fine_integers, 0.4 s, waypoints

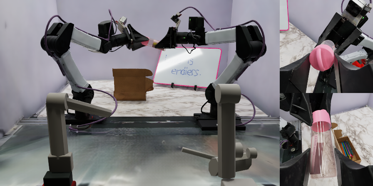R 203 -53 322, 24 97 0, 96 -24 -11, 42. L 215 19 342, 34 -92 18, -76 -16 63, 43. Camera -1078 50 461, 96 -1 -29, -1 -100 0
20276,-5349,32169,-14274,-9970,-13080,4223,21534,1894,34176,14187,-3788,10195,4309

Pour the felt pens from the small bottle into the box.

20448,-5257,32140,-14147,-10150,-13261,0,21550,1892,34051,14191,-3768,10178,5974
